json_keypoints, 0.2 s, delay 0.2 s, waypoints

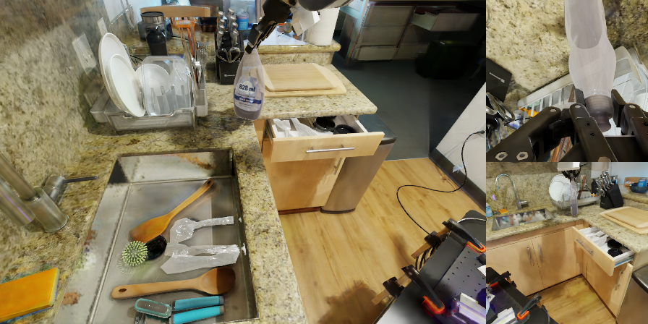R 871 132 438, 50 21 -84, -39 92 -1, 30. Camera 262 617 680, 58 -44 -68, -59 -81 2
{"arm": {"points": [811.1, 106.8, 539.0, 880.7, 108.7, 438.1, 861.1, 154.7, 437.9]}}

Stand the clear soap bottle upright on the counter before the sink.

{"arm": {"points": [806.2, 105.7, 544.7, 868.5, 121.4, 442.9, 860.5, 140.0, 442.9]}}
